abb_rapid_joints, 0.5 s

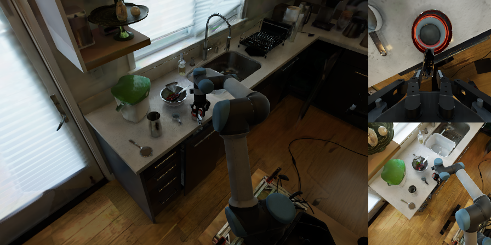R joints -212 -46 65 -94 -90 -3, 665 -256 94, -22 14 -97, -48 -88 -2, 31. Camera 15 514 1079, 50 -48 -73, -69 -72 0
MoveAbsJ [-211.9,-45.8,65.0,-94.2,-89.9,-3.3], vmax, fine, tool0;
g_MoveTo 30.7;

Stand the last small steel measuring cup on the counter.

MoveAbsJ [-212.0,-45.5,67.6,-97.0,-89.9,-3.0], vmax, fine, tool0;
g_MoveTo 0.0;
